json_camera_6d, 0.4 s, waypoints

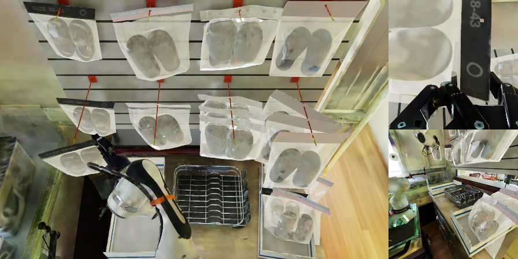R -341 42 1024, -69 -61 38, 8 -59 -80, 45. Camera 1504, 0 -59 -80
{"arm": {"position": [-0.341, 0.042, 1.024], "rotation": [-0.715, 0.523, -0.463, 0.083, -0.595, -0.800], "gripper": 0.045}}

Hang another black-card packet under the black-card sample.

{"arm": {"position": [-0.348, 0.031, 1.034], "rotation": [-0.715, 0.523, -0.463, 0.087, -0.592, -0.802], "gripper": 0.004}}
